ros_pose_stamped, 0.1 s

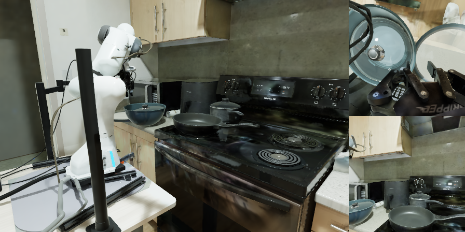R 434 506 141, 3 -24 -97, -18 95 -24, 46. Camera -333 -839 355, 65 72 -24, 74 -67 0
pose: {position: {x: 0.4344, y: 0.5065, z: 0.1414}, orientation: {x: -0.094, y: 0.988, z: -0.123, w: 0.003}}
gripper: {position: 0.0456}

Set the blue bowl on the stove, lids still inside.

pose: {position: {x: 0.4434, y: 0.5062, z: 0.1221}, orientation: {x: -0.086, y: 0.988, z: -0.128, w: 0.009}}
gripper: {position: 0.0453}
